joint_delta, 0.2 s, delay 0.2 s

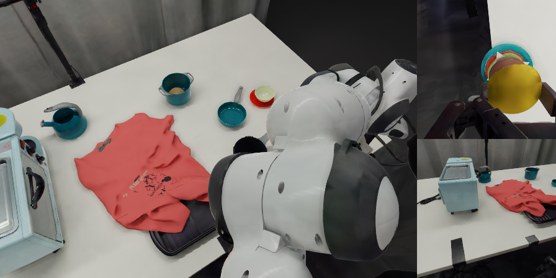R joints -15 44 -62 -107 41 113 12, 218 -542 128, -7 14 -99, 96 -26 -10, 63. Camera 209 11 871, 38 -34 -86, -66 -75 0

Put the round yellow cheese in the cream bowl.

R492515516534493516483489
